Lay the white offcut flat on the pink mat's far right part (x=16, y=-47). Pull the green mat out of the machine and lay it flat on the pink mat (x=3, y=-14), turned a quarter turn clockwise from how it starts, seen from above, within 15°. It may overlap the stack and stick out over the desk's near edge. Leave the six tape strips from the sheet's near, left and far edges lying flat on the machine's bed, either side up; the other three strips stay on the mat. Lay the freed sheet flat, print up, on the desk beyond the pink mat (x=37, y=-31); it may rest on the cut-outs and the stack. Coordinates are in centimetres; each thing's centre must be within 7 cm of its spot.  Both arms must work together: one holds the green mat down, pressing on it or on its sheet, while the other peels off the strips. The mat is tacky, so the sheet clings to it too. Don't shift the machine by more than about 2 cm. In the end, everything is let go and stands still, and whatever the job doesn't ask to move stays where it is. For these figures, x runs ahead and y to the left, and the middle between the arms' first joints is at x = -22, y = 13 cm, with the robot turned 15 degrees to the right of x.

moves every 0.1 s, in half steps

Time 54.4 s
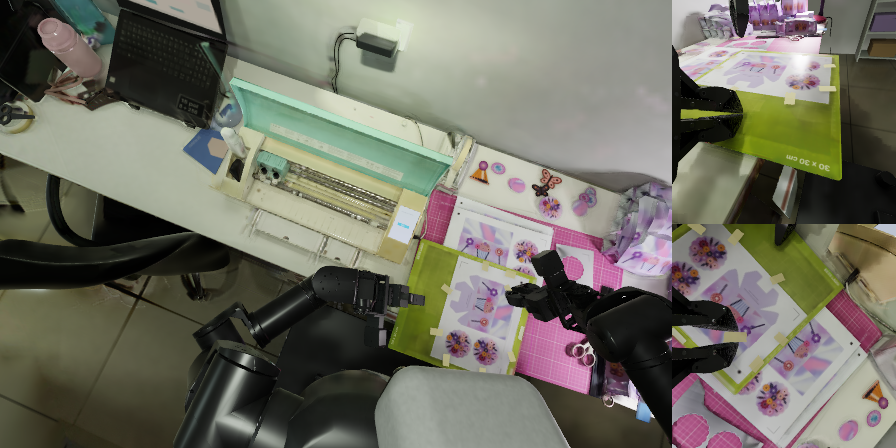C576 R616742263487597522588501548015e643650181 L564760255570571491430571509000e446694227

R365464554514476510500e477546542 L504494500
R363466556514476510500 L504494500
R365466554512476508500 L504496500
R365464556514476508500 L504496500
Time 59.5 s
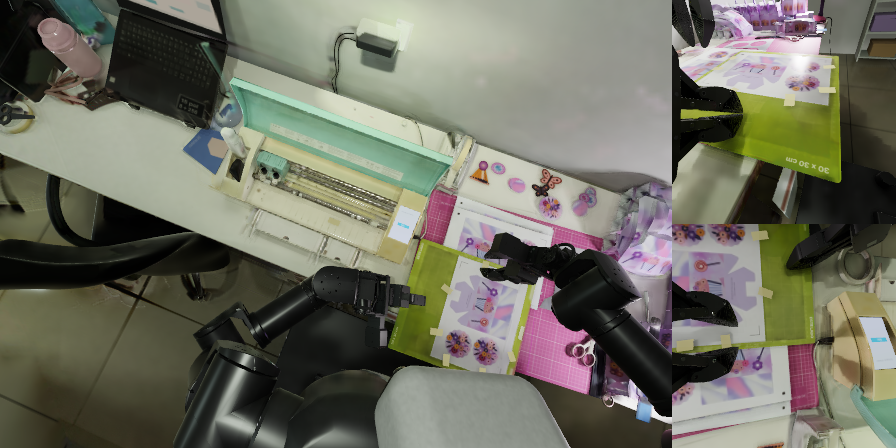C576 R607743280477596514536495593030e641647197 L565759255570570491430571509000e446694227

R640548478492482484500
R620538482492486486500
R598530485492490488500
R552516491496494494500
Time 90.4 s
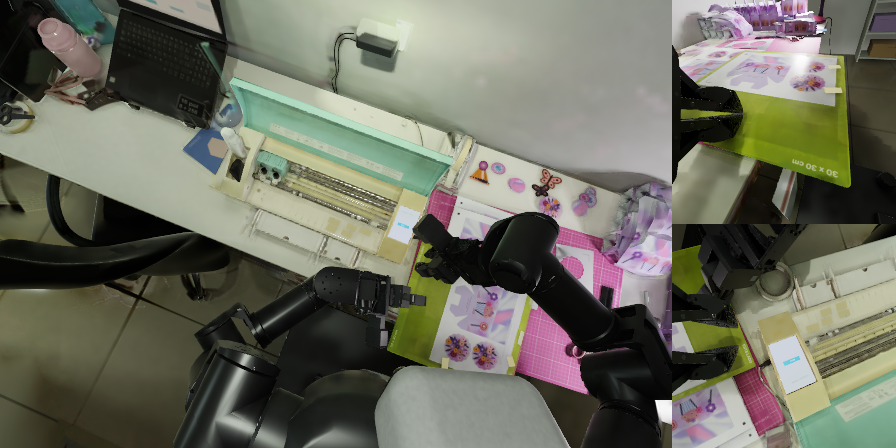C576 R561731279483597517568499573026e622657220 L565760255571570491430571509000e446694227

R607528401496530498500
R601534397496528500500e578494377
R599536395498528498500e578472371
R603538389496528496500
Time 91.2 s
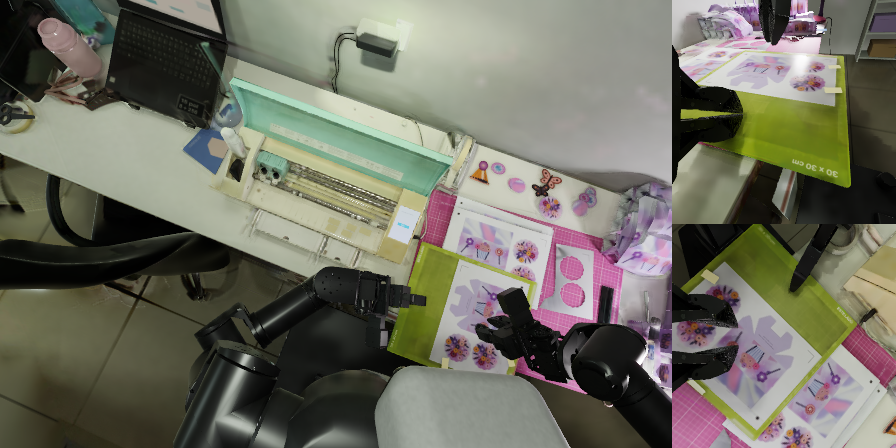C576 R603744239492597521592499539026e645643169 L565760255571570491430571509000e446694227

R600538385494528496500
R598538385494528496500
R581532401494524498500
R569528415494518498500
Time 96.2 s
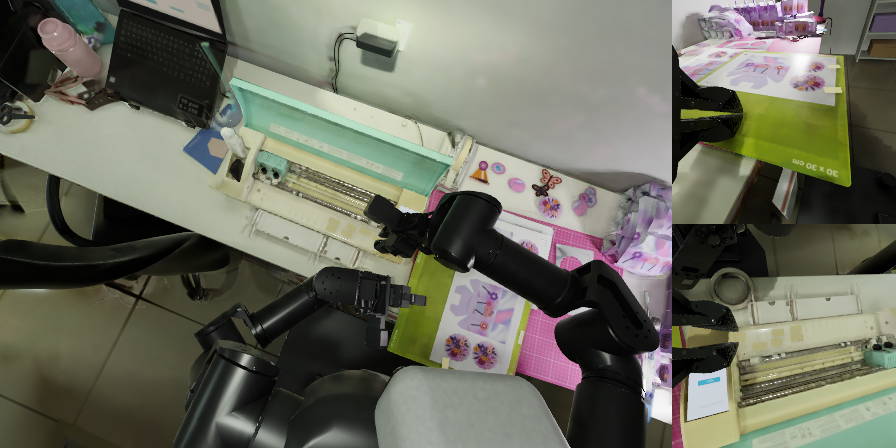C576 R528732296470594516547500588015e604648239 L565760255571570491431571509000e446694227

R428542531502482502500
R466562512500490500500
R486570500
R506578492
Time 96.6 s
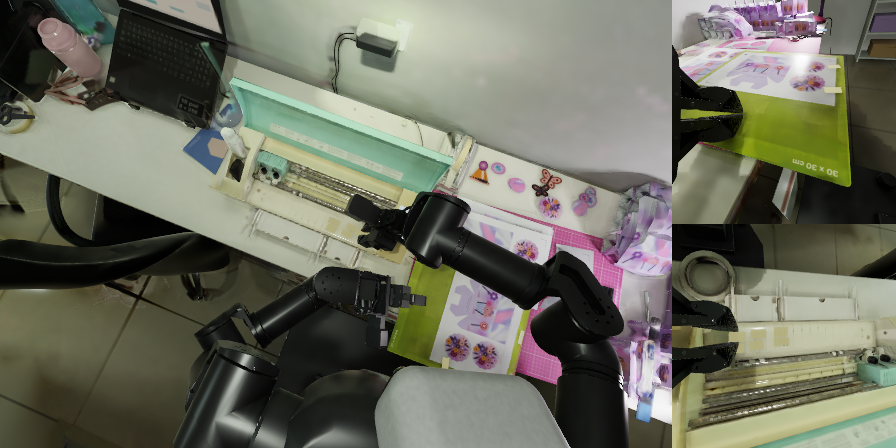C576 R520743300468593515541499591015e595650242 L565760255571570491431571509000e446694227

R504574490
R506546490498500498514
R504520490498500498509e496518492
R502504494498500500506e498512494
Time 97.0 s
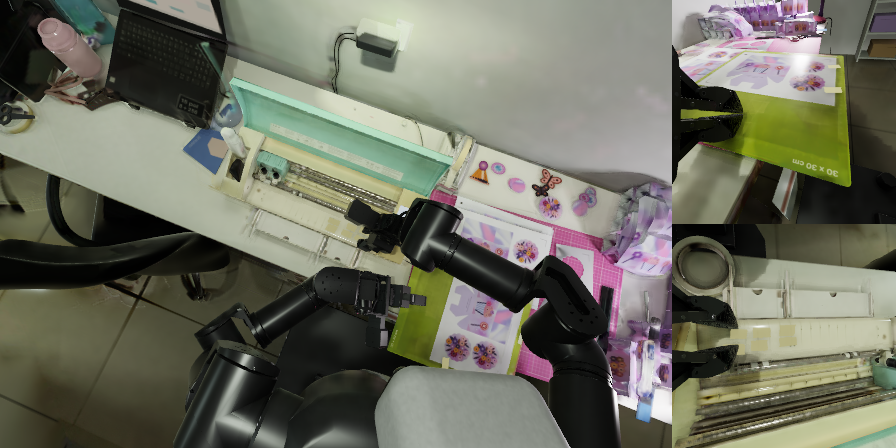C576 R520750300469594515541499591024e593653241 L565760255571570491431571509000e446694227

R498502490
R502502494
R504504494
R504502496
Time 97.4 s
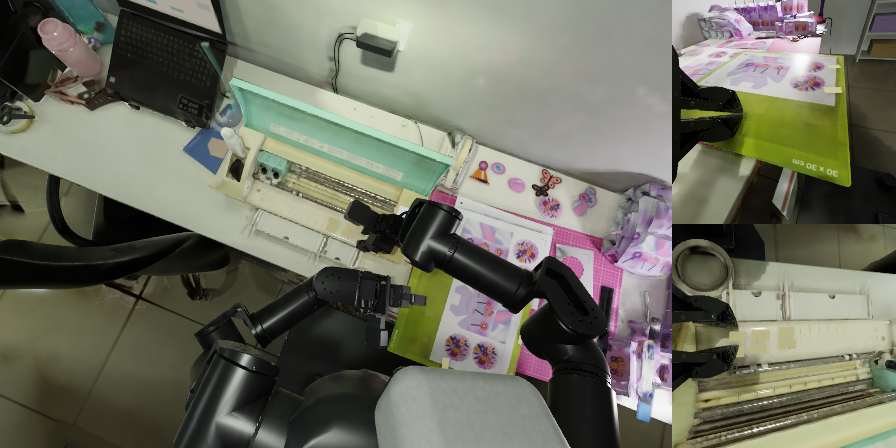C576 R520750300468594515541500591024e593654241 L565760255571570491431571509000e446694227

R502502496
hold
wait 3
R500466500
R500432500
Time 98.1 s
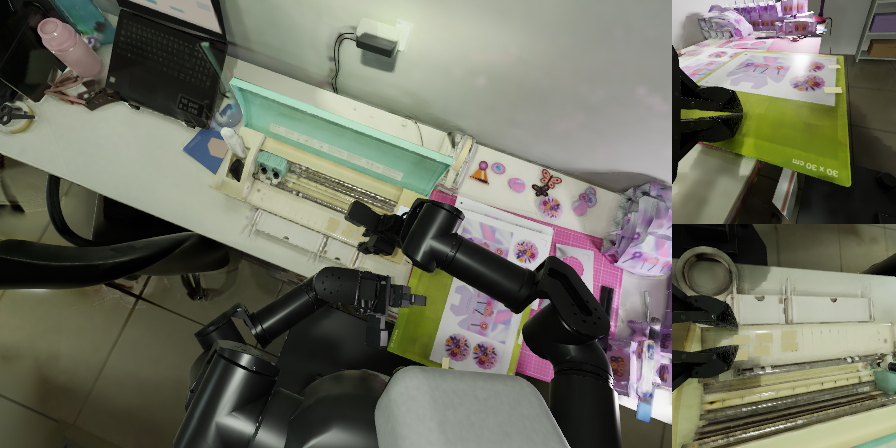C576 R521747298469594513541501591024e595653241 L565760255571570491431571509000e446694227

R524410498502506498500
R554408485500512496500
R592436471498520494500
R613462460498524494500
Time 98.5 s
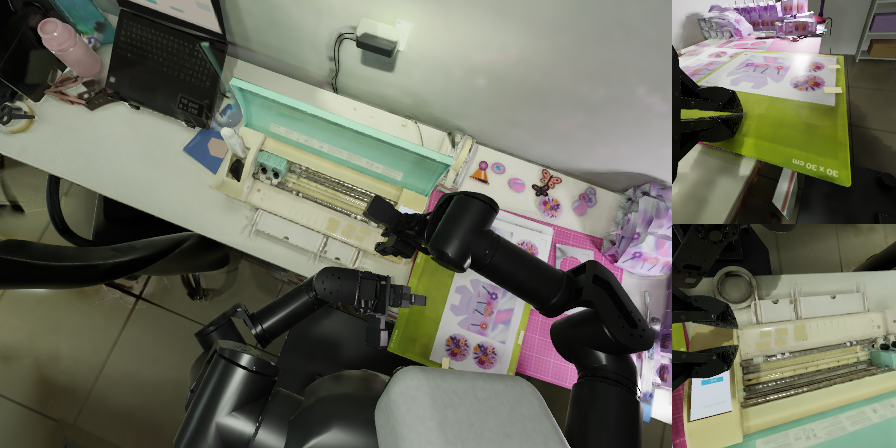C576 R535732293475596515551500586024e606650237 L565760255571570491431571509000e446694227

R623488444494530494506
R619492440494534496506
R611502431492540500505
R611512425492544500500
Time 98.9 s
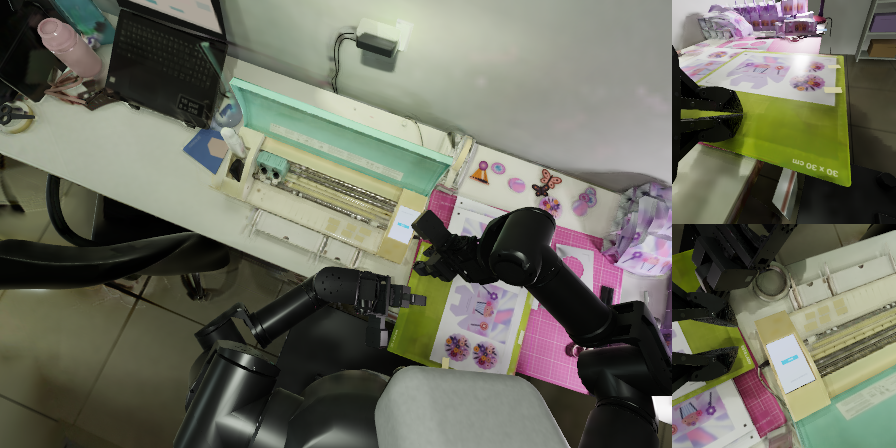C576 R560731280482597516571501570029e621657222 L565760255571570491431571509000e446694227

R607524417488550502500e573518399
R603532413488552502500e579494391
R609538409488552500500
R607538403488552502500
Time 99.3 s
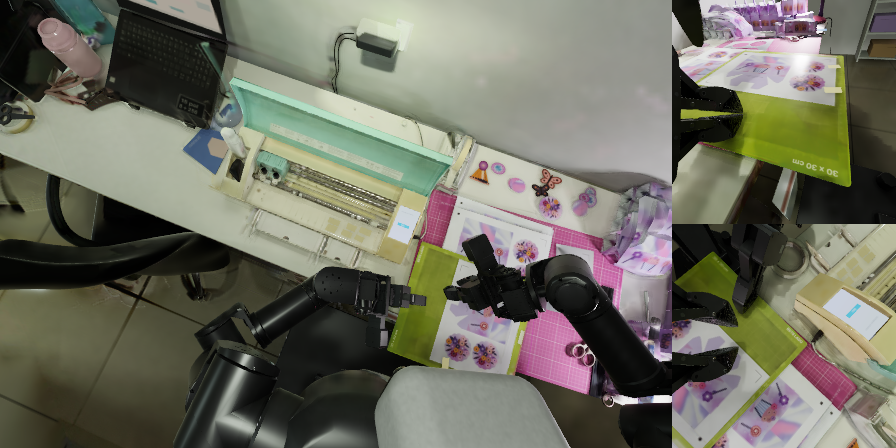C576 R582737262486598514592507538030e635657199 L565760255571570491431571509000e447694227

R605536403488554502500
R605536403488554500500
R601536403488552500500 L508488488500496506500
R601536403488552502500 L516474478500494510500
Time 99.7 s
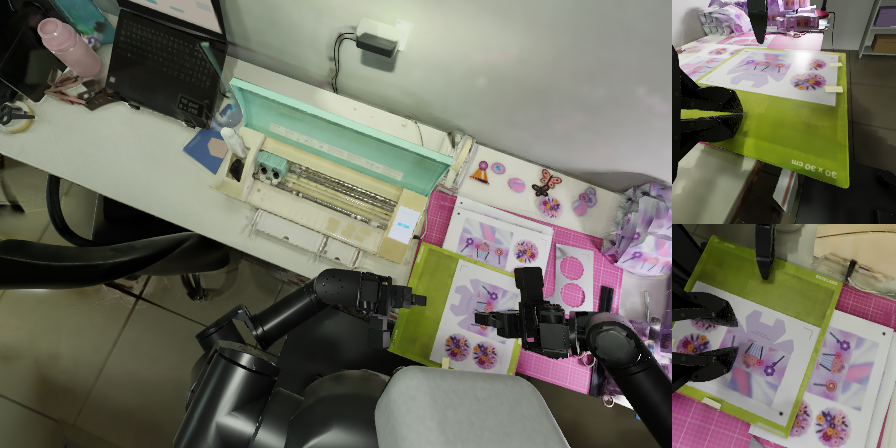C576 R603744244490599512599510499030e643649175 L565760254567574493427568508000e448694225

R601536403486552502500 L531478458500494512500
R603534403486552502500 L545484451500492510500
R587530419490544502500 L551488443500492510500e538510473
R573526431490534500500 L549490445500492512500e540508481
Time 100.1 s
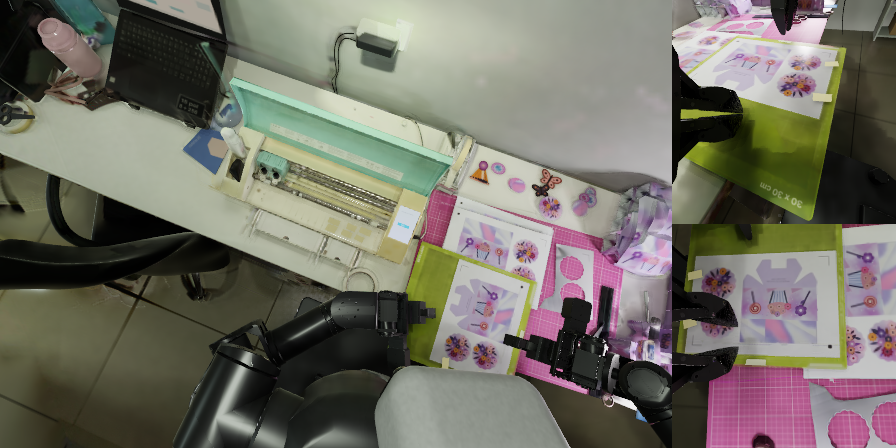C576 R621750227491599508593511466030e646637161 L570760246558582498418558503000e453696219

R533514462494518500500 L536488464
R514506486498506498500 L524486482
L510490502
L510490502
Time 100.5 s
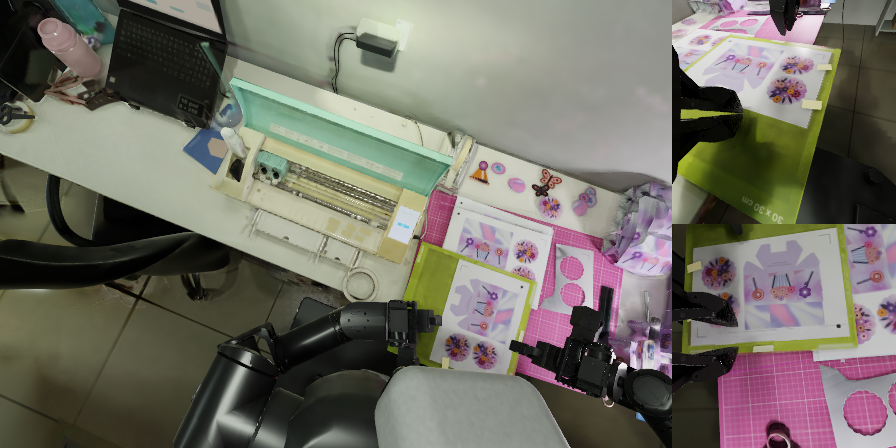C576 R624752224492599507592510461030e646635159 L573759243556583498417556503000e456697218

L510490502
L510490502
L508492502
L504494500
L502496500
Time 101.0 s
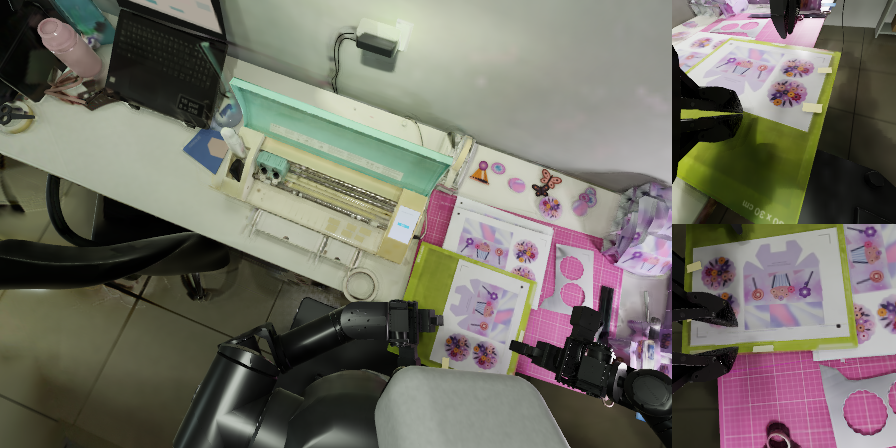C576 R624752224492599507592510461030e646635159 L574759243557582498418557503000e456697218

hold
hold
hold
R502518502 L502504498
R506536502 L504510496
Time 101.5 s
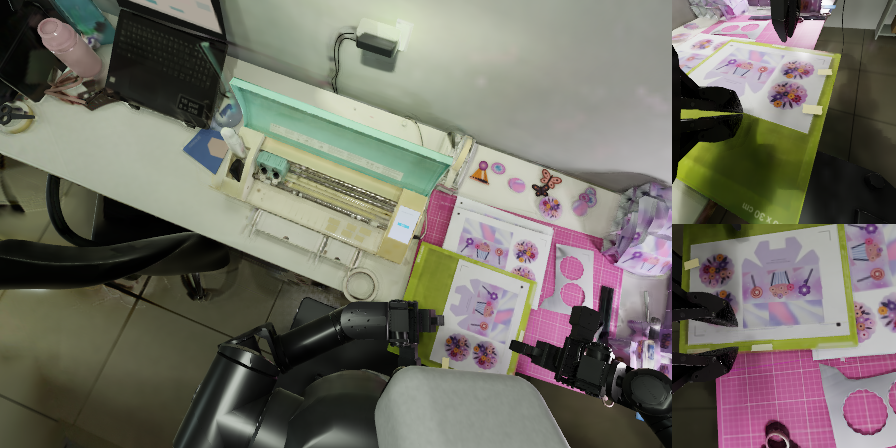C576 R625754224492599507592510461030e646636160 L574759243558582498418558503000e456697218

R502536500 L502514496
R502526500 L502514496e496498524
R500520502 L500510500e492498528
R498518502 L496508500
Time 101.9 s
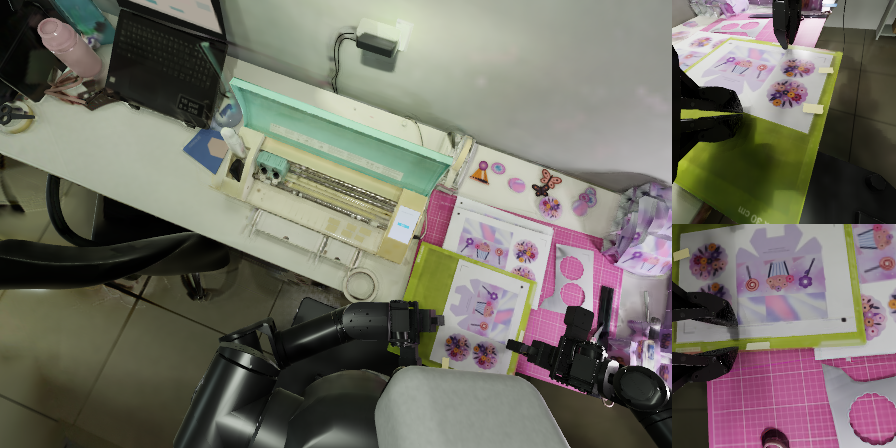C576 R625759224492599507592510461030e645639161 L575760243558582498418558503000e455697221

R498510502 L498504498
R498504502 L498504498
L498504498
L498504498
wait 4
R500502500 L498502500
R500504500 L500500500
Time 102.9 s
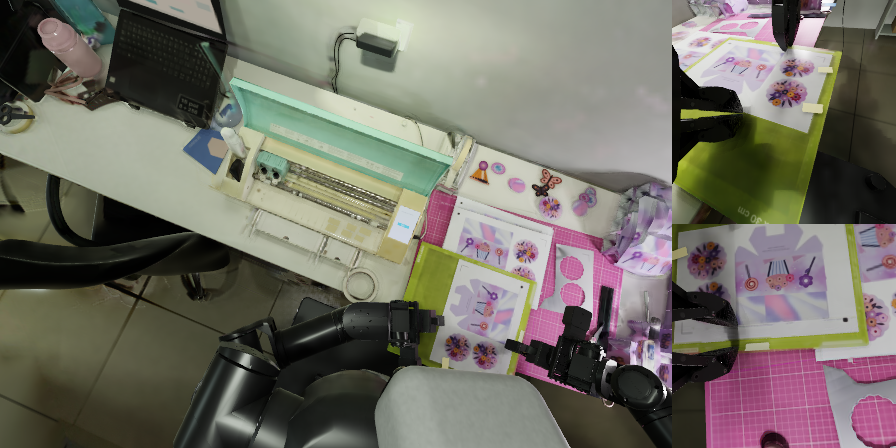C576 R625760224492599507592510461030e645640161 L575760243558582498418558503000e455697221

hold
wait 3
R490502504 L500504500
R478502508 L498506500
R472502510 L498506500
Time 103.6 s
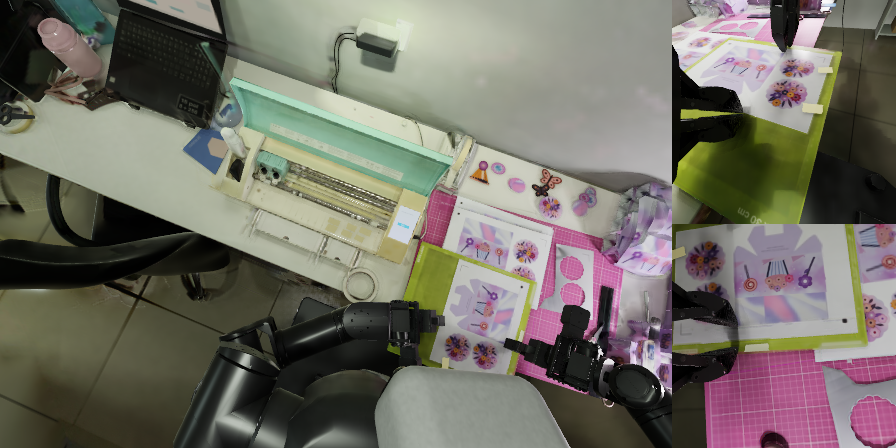C576 R624760225493600507592509461031e645641161 L575760243558581498419558503000e455696222

R470502510 L498506500
R478502502500498506500 L496506500e494498520
R484502500500498508500 L496506500e492498524
R484496498506498518500 L496506500
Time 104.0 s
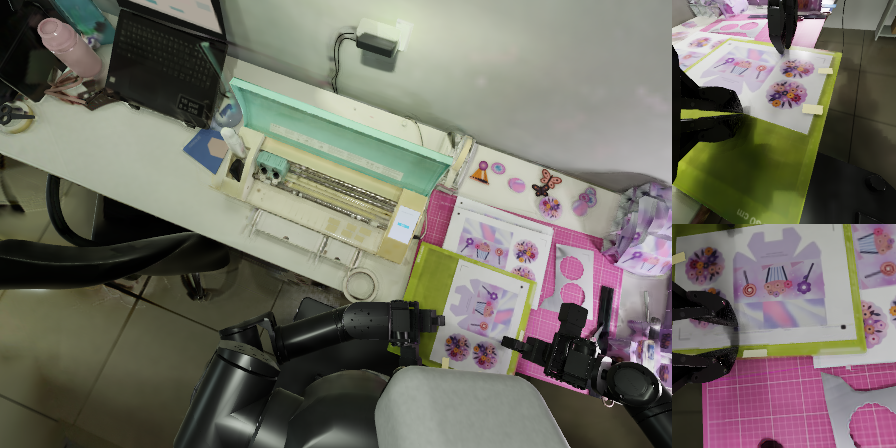C576 R623760226490599508592512462032e645641161 L576760243558581498419558503000e455696224

R486492498510498526500 L496506500
R486490498512502532500 L496506500
R488486498512504536500 L494506500
R490484498517508542500 L494506500
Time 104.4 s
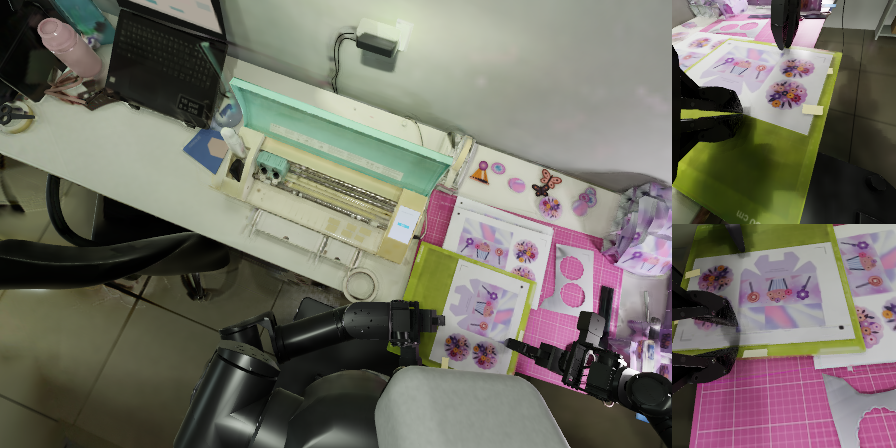C576 R623758226469593518586535463032e645637159 L576760243558581498419558503000e455696225

R490484498519510546500 L496504498e494498516
R490486498521512548500 L496504498e494498518
R490486498523514548500 L496504498
R488490498525514546500 L496504498
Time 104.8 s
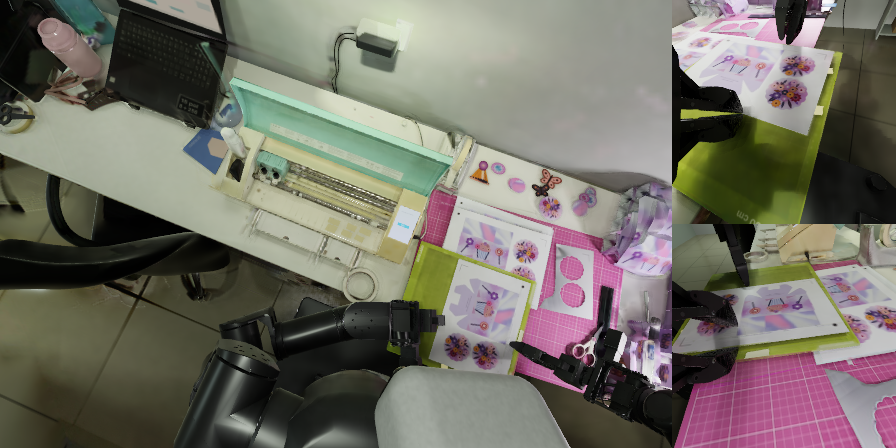C576 R623754226444575536566567465032e645638158 L576760243558582498419558503000e454696227

R486490500525514546500 L496504498
R484490500521512540500 L496502498
R482490500518510534500 L498500498
R482488500516506528500
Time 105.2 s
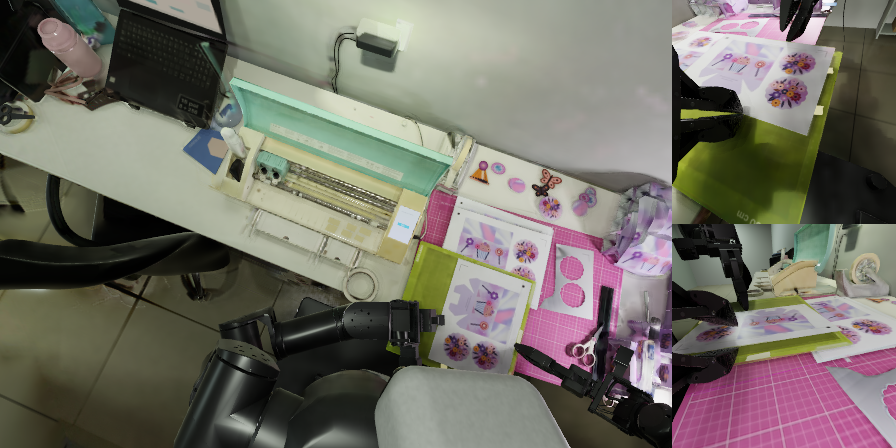C576 R623752226432552551545585472032e643646160 L575760243558582498418558503000e454696227

R486488498514504524500
R498494494510502518500 Le496498514
R512504490506500514500e482546514 Le496498516
R514518492504498508500e482548518 L500502496
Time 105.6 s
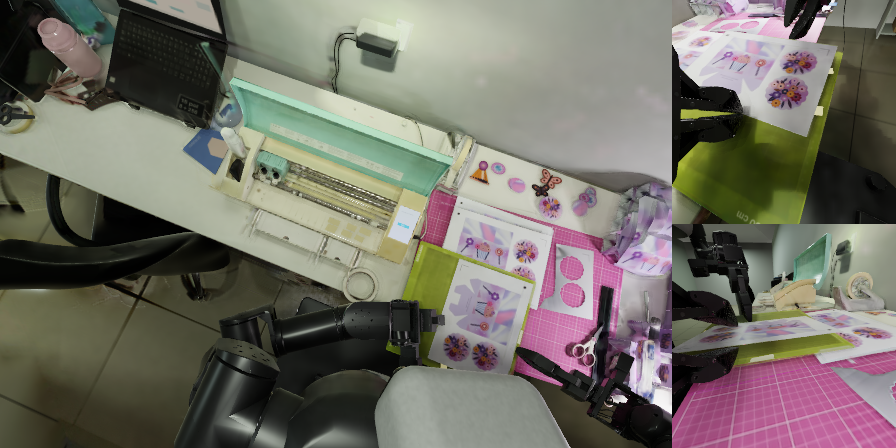C576 R624751224426540554534592478031e640653162 L575760243558582498418558503000e454695229

R516524502504502504500 L500502496
R508514504 L498502496
R504504502
R504498500
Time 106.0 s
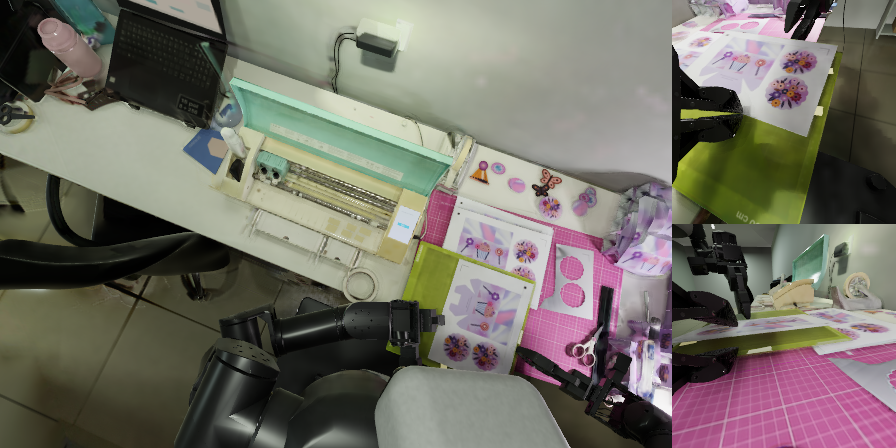C576 R625754224426539555533592479031e638658164 L575760243558582498418558503000e454695229

hold
hold
hold
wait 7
R488498506 L500502498
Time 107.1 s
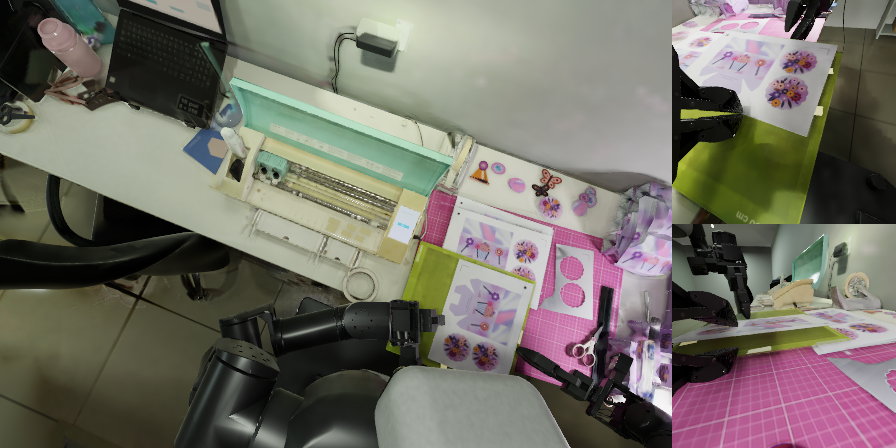C576 R625753224426539555533592479031e638657164 L575760243558582498418558503000e453695229

R474496510
R470496508
R474498504502500504500
R488510500502500504470
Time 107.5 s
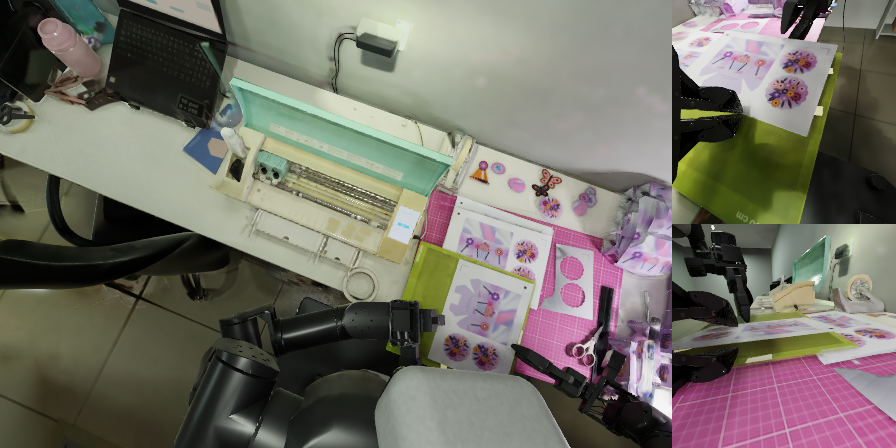C576 R620753226425537555532593480026e639656162 L575760243558582498418558503000e454695229

R498520496500500502470
R502516496500500500479
R502508498498500498494 Le498498510
R502506498498500498494 Le498498510
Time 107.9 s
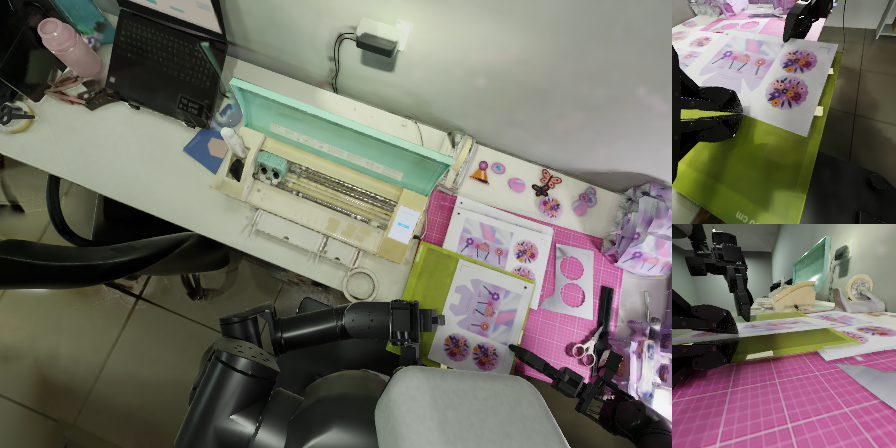C576 R620754226425536556531593481008e638659163 L575760243558582498418558503000e453695230

R502506498498500498494
R500506498
R500506498
R500506498
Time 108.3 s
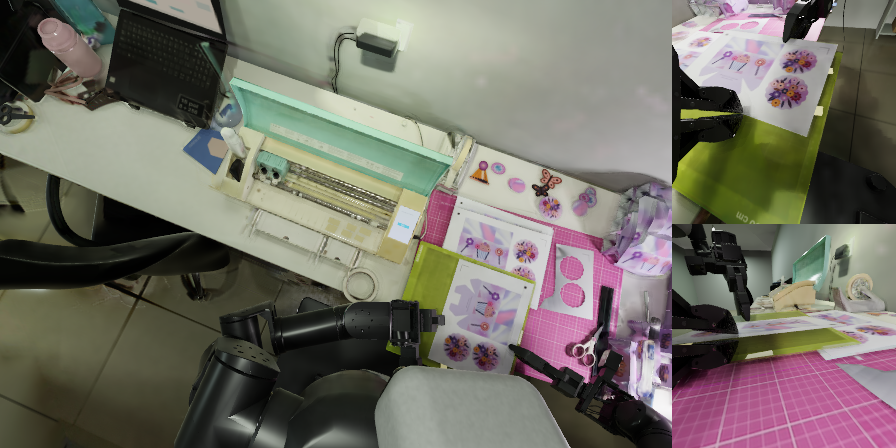C576 R620754226425537555531593481008e638658163 L575760243558582498418558503000e453695230

R500504498
R500504498
hold
R506480498502500506493 L498502498
R510456496504500512493 L498504498
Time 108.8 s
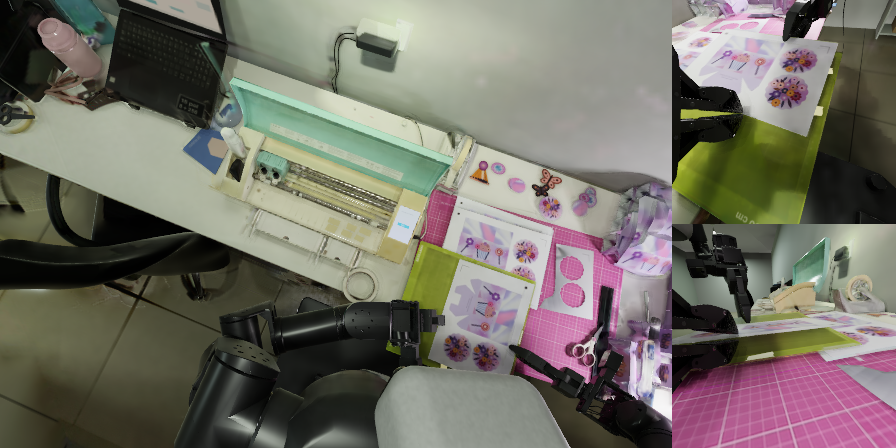C576 R620752225424534556528594481007e638658163 L575760243558582498418558503000e453695230

R520438502506504514494 L498504500
R526432506508508514495 L498504500
R534410532514522516500 L498504500
R545394549516536516500 L498504500
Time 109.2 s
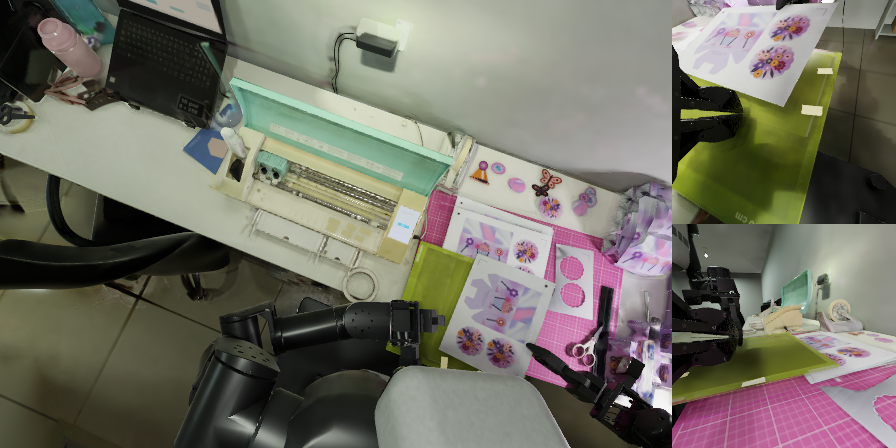C576 R627737230429523567517597485002e640653160 L575760243558582498419558503000e453695230

R531426580514550510500 L498504500
R505466604510560508500 L498504500
R479488610508560508499 L498504500
R477496612506560506499 L498504500
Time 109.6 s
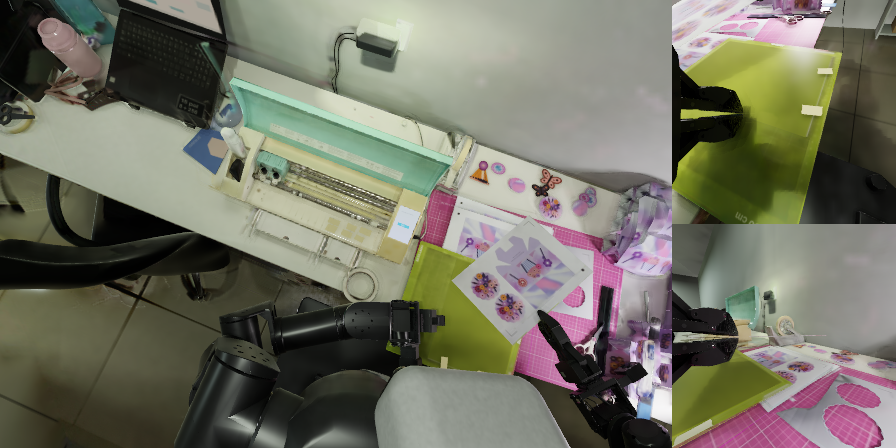C576 R631732252465517592509598485002e640648153 L575760243558582498419558503000e453695230

R474496616508562506499e466550466 L498502500e498498512
R470496620510562506499e444592471 L498500500e498498514
R478492622510564508499 L496478502500500500514
R480490626510562506499 L494454504500500498506
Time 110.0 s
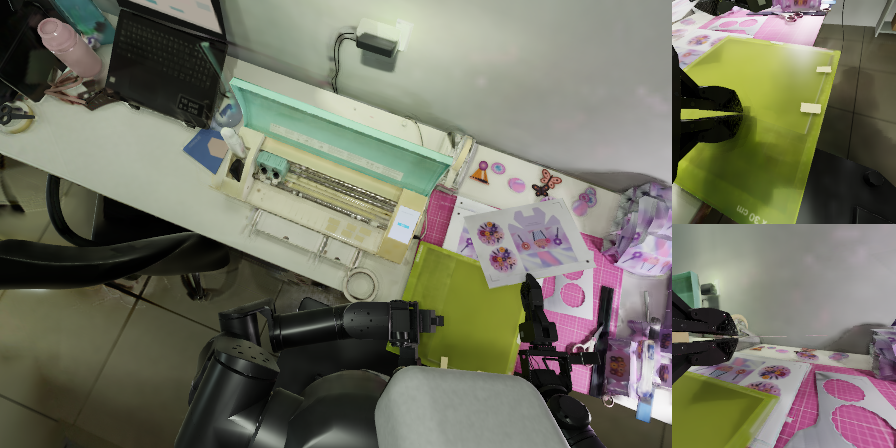C576 R629735276511515598502599485002e627666151 L574759242556583497418557503003e451694232

R478486630512562504499 L484440524500500488520
R478486630514562504499e345646602 L469438546500500478516
R484504618508552504499e356610622 L453448563502498478534
R493522602502542506499 L451450561502498478527
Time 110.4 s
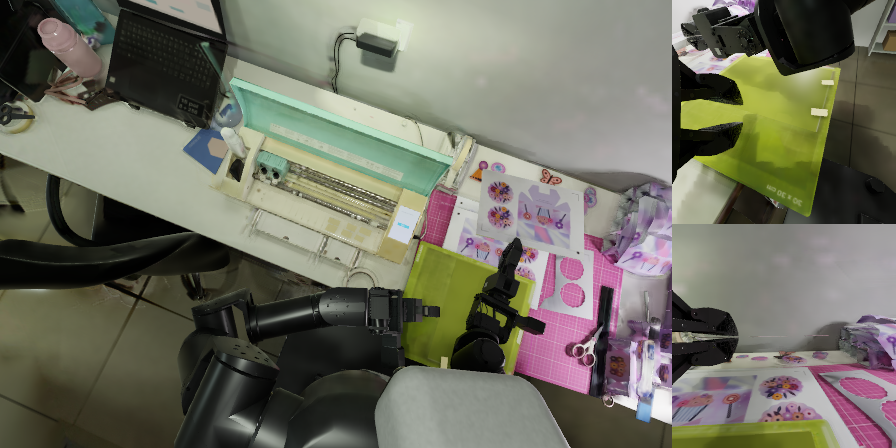C576 R626737299549512586494599489002e602691169 L567749249566575496425567503030e440690236

R507540576494522506499 L455452555502498478535
R509554558488506508499 L457458553502498480524
R520550528484504508514 L476472532500500488515
R510530520484502510506 L494484516502500496506
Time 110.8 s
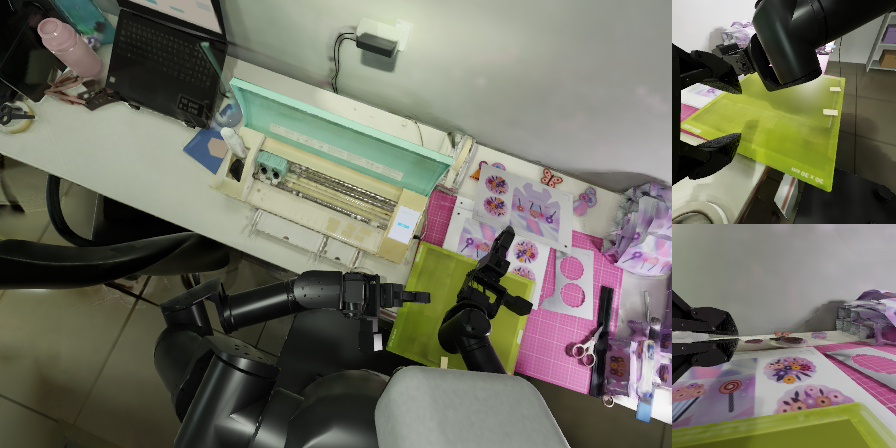C576 R628749309553525581486597479005e595693183 L559744257573568496432573502059e429684238

R504514512484500510506 L508486504
R504504508484500510500 L508486504
R504498508486500510507 L508488504
R502496510488500510507 L508488504
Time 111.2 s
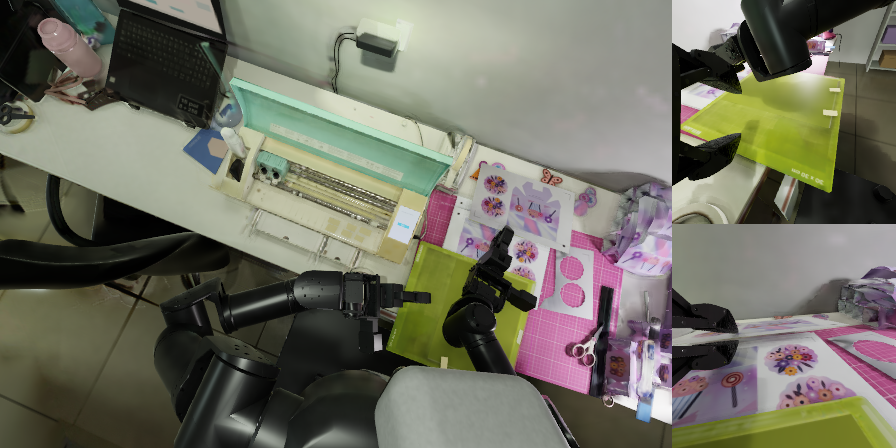C576 R628753309550541576477591466011e598692185 L559744257573568496432573503059e429684238

R504496506488500508509 L506490504
R504494504490500508506 L504492504
R504492504490500508509 L502496502
R504492504488500508506
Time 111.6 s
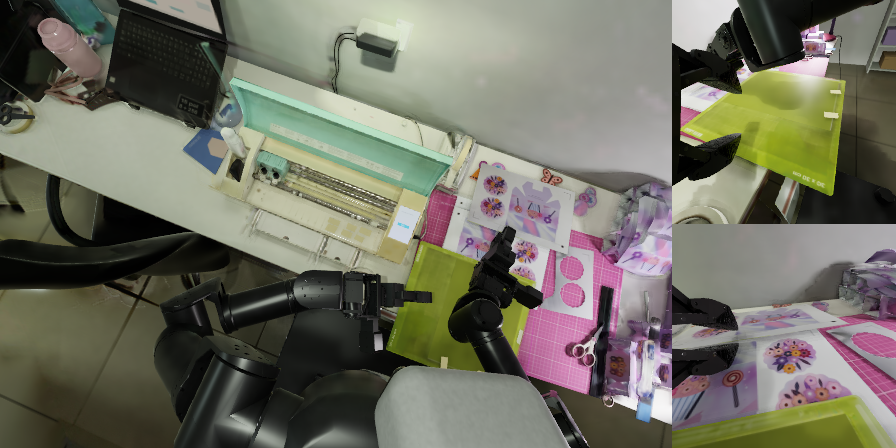C576 R628755308547553571471585456020e602690187 L560743257574567497433574503059e429684238

R504490506490498508509
R504490506490498506506
R500492496490500506507
R496490490492500506500
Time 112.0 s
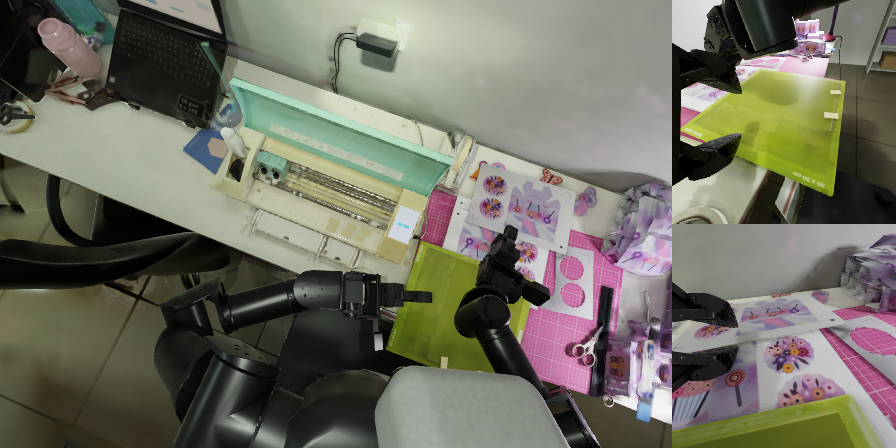C576 R627755307543562565466578448029e605688188 L560743257574567497433574503059e429684239

R494480482496500504505
R494472476498500502500
R492438474500498500518
R494406474502498498517e528488470
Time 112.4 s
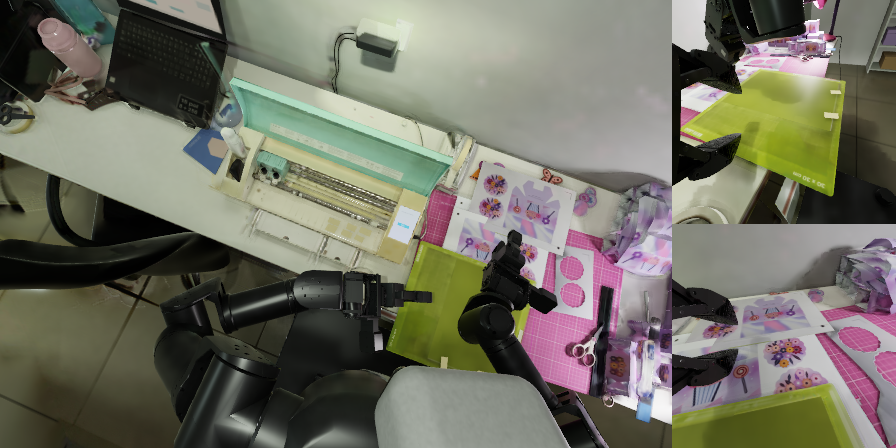C576 R626747301542566563464575445040e610687184 L560743257574567497433574503059e429684239

R494396484506498498524e526488476
R492410482504500500516
R498444492504500500510
R498474506
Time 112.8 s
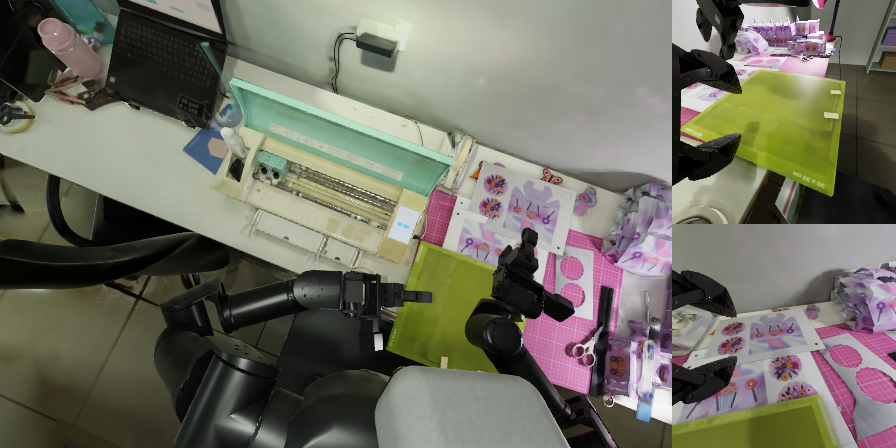C576 R625734298542565563464576446060e614685181 L560743257574567497433574503060e429684239

R502492504
R504492504
R502492504
R502496502
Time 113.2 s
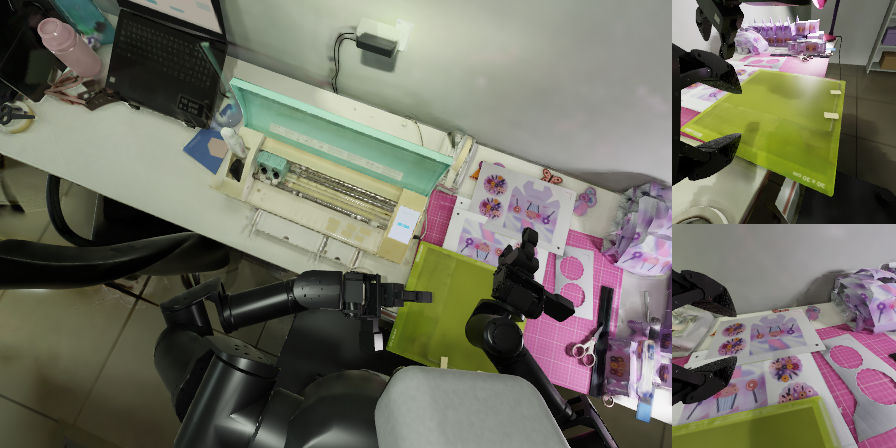C576 R625733298542564564464576446060e614684181 L560743257574567497433574503060e429684239

R502496502
hold
hold
hold
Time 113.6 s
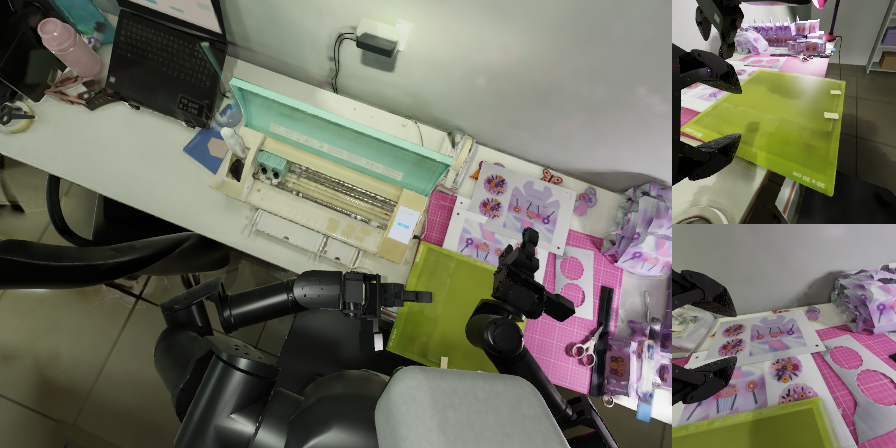C576 R625733298542564564464577446060e614684181 L560743257574567497433574503060e429684239

hold
hold
hold
hold
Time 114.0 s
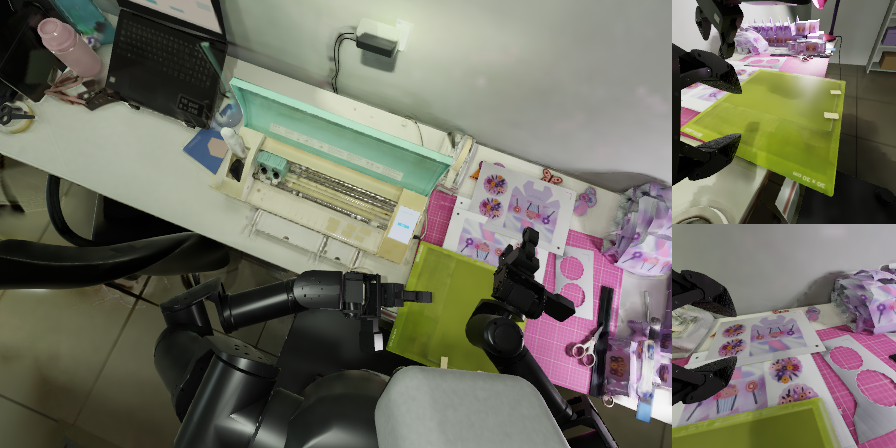C576 R625733298542564564465577447060e614684181 L560743257574567497433574503060e429684239

hold
hold
hold
hold
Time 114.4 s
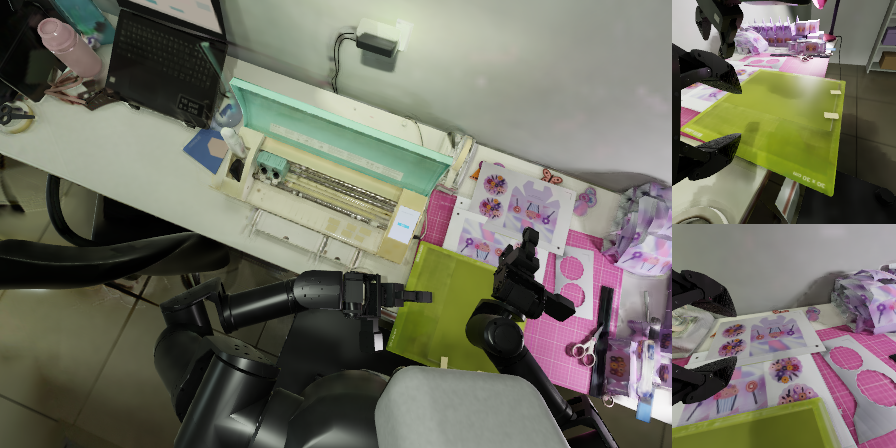C576 R625733298542564564465577447060e614684181 L560743257574567497433574503060e429684239

done
